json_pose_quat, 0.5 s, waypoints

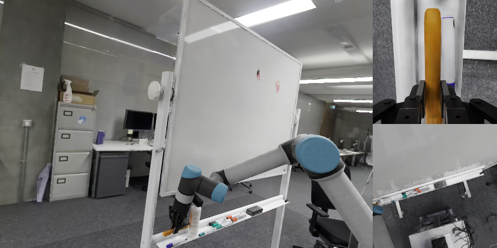R 559 500 65, 22 0 -98, -98 -2 -22, 14. Camera -117 1057 576, 78 -62 -5, -61 -78 14
{"arm": {"position": [0.559, 0.500, 0.065], "rotation": [0.076, -0.711, 0.694, -0.081], "gripper": 0.014}}

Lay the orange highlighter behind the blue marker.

{"arm": {"position": [0.566, 0.498, 0.063], "rotation": [0.076, -0.711, 0.695, -0.080], "gripper": 0.000}}
